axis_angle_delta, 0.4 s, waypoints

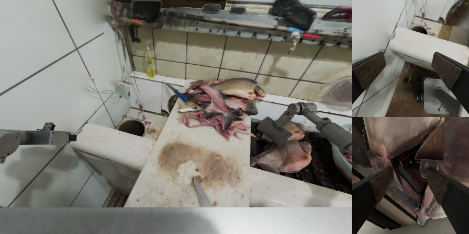R 581 -530 -71, 2 3 -100, -83 -56 -3, 55. L 434 455 197, 55 3 -83, 3 -100 -2, 78. Base. Camera 86 0 716, 67 0 -75, 0 -100 0

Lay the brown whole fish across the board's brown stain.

right position: -2.2 -1.7 -0.6; rotation: -0.66 0.71 -0.24 0.9; gripper: 5.6
left position: 0.0 0.0 0.0
base: 0.0 0.0 0.0
